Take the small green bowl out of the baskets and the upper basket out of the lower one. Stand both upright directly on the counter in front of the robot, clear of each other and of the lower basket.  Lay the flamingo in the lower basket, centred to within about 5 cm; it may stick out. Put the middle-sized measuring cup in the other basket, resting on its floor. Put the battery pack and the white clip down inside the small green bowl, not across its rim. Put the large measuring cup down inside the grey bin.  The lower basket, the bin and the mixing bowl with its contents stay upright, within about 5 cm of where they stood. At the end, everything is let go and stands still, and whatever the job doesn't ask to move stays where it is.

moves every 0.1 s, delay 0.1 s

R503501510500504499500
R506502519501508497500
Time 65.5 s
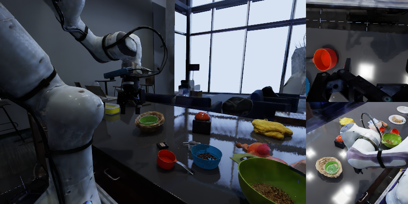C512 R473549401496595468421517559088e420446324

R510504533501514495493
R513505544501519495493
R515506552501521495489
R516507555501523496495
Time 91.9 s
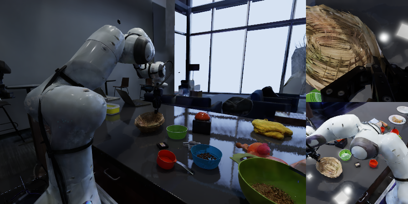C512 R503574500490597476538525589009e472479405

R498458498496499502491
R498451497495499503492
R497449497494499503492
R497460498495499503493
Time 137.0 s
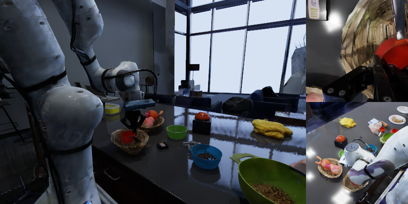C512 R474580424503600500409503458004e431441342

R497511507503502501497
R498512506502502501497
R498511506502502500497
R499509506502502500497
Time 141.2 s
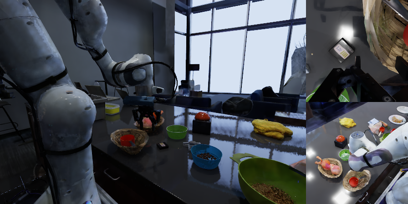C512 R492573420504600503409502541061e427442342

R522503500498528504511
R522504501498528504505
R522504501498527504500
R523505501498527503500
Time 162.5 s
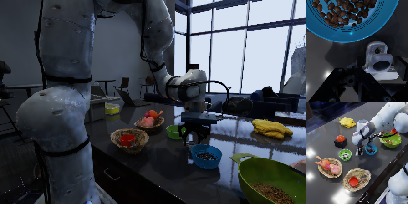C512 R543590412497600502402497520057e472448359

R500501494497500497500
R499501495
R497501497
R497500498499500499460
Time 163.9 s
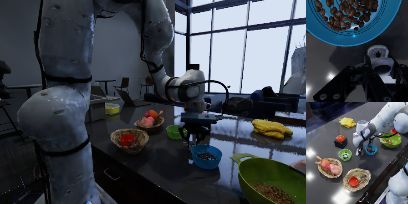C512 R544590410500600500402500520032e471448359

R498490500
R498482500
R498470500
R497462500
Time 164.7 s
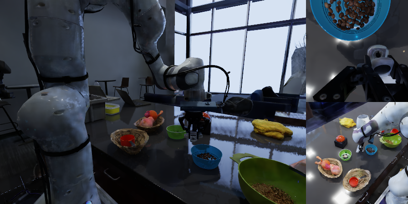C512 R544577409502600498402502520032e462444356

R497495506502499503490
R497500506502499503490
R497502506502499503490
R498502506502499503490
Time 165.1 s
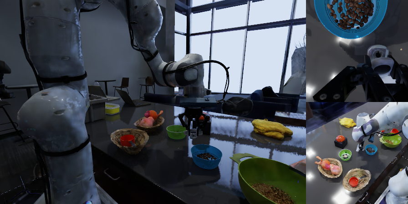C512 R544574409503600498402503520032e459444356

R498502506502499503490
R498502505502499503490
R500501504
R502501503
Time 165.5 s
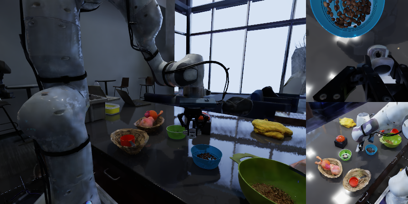C512 R543575409501600500402501520032e459444356

R504501502
R504501501
R504501501
R503502501
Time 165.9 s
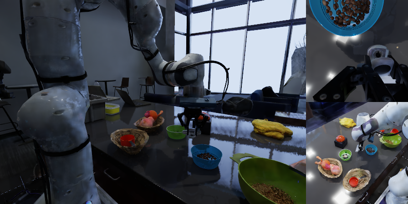C512 R543574410500600500402500519032e459444356

R502503501
R501503501
R501502501
hold
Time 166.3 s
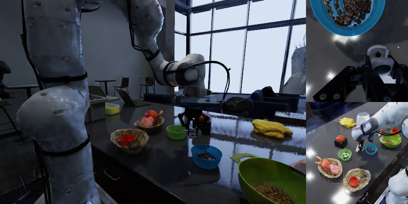C512 R543575410500600500402500519032e460444356

hold
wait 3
R496498508
R492495518
R487492530
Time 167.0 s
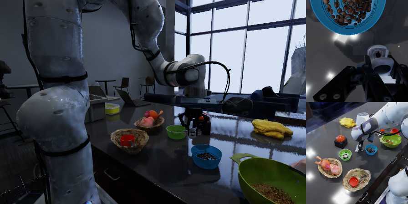C512 R543575411500600500402499519032e461444356

R483490539
R481489545
R480489547
R480490546
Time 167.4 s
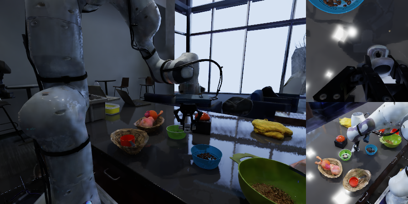C512 R539572422500600501402500517032e460444358

R482492545
R484499542
R486505539
R491517529
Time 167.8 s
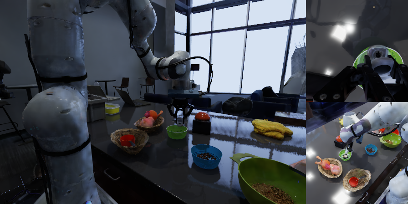C512 R532569435499600502402499518032e460445360

R495526520497501499490
R501531511497501498490
R504531506498501497490
R506527504499501496490
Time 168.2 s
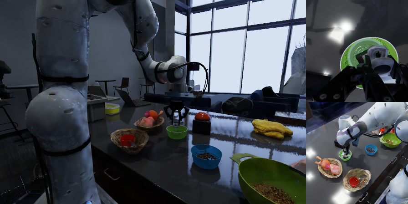C512 R528575441497600501402497518032e464447363

R506518502499501496490
R506514501498501496490
R506511500498501495490
R506511500498501495490
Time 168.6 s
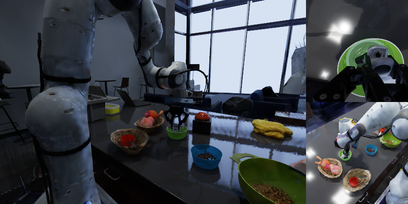C512 R528580442496600501402496518032e468449365

R506512500498501495490
R505514500498501496490
R505512500499500496490
R505511500499500496490
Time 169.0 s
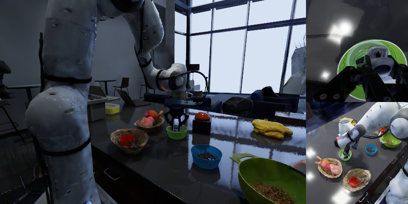C512 R528583442496600501402496519032e470449366

R506509500499500495490
R505507499498500495490
R505506499498500495490
R504504499498500495490
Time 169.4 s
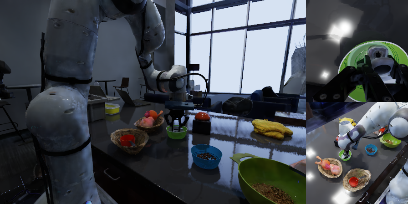C512 R529584442496600501402496519032e471450366

R504504500499501495490
R504503500499501496515
R504504499499501496515
R503504499498500496515
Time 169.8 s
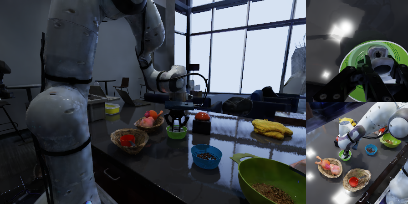C512 R529585442497600501402497519035e471450366

R501503499499500497510
R500502499
R499501498
R500500497
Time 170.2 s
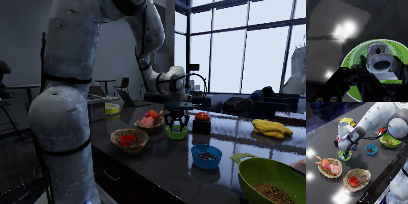C512 R530586442500600500402500519047e471450367

R500499497
R500499498
R499498499
R499498499
R499498499
R500498499
R500498499
R500498499
R500498499
R500498499
R500498499
R500498499
R500498499
R500498499
R499498499
hold
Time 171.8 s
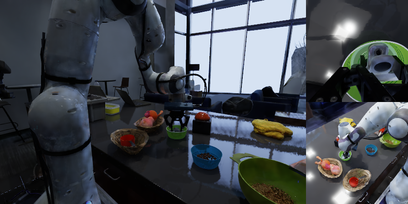C512 R530586442500600500402500519047e471450367

hold
hold
hold
hold
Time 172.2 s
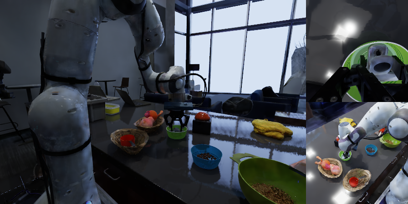C512 R530585442501600500402501519047e470450367

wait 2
R500490500
R500481500
R502467497
R502458493
R509462483501500501500
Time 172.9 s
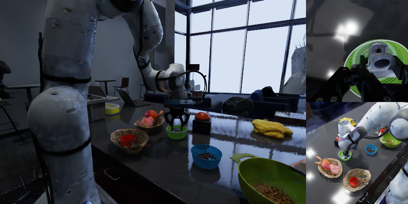C512 R531581441502600500402502519047e468449365

R515470474
R519481467503500502500
R521490461503501502500
R521494460504501502500
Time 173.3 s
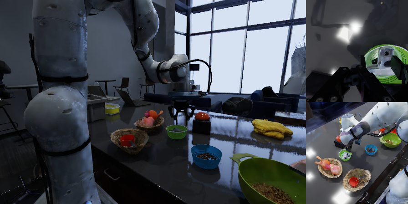C512 R537572433504600500402504519047e462445361

R521495462504500502500
R522494464505500501500
R523493465506500500500
R523492466506500500500
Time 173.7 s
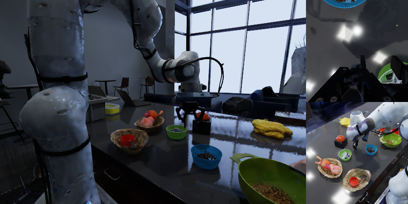C512 R544570420504600501402504520047e461444358

R524492466506500499495
R524492466506500499495
R524492466506500499495
R524493466506500499500
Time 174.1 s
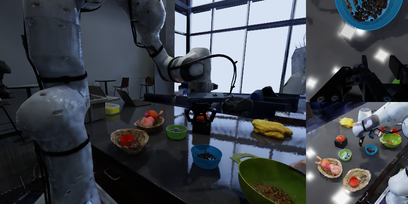C512 R553569408505600504402504520042e460444355

R525493466506501499500
R525493467506501499500
R526493467505500499500
R527492467505500499500
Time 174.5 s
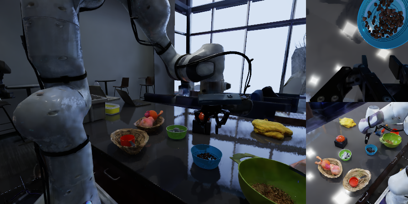C512 R560567396507600506402505521042e460443352

R529492468506500499500
R531491469506500499500
R533491469506500499500
R533492469506500499500
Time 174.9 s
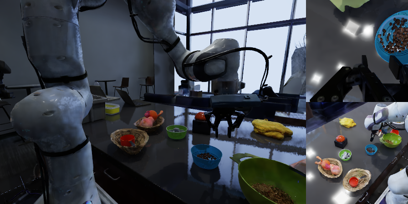C512 R567565383509599508403507522042e461443350

R534494469506500500494
R535497469506499500494
R536500469506499501494
R537503469506499502500
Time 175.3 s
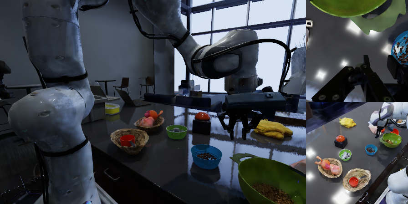C512 R574561371512599510403510523036e462444348

R539505469507500502500
R540506469507500502500
R541507468506499501500
R541508468506499501500
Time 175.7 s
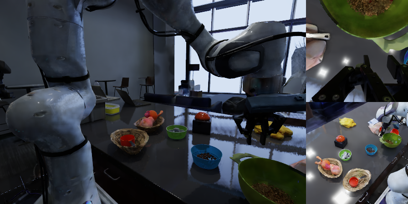C512 R582560359513598513403510524036e467445346

R540508468506499501500
R540508468506499501500
R541508467507499501500
R541508467507499500500
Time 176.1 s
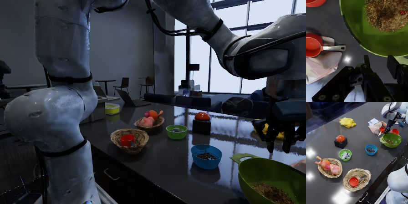C512 R590560347514598515404510525036e473447343

R542509466506499500500
R542510466506499500500
R542510467506499500500
R542511467507499500500
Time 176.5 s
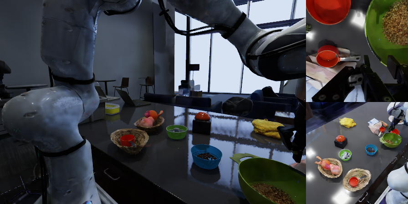C512 R599560335516597517404511526036e480451340

R543512466507498500500
R543513465506498500500
R543514465506498499500
R541515469506498499500
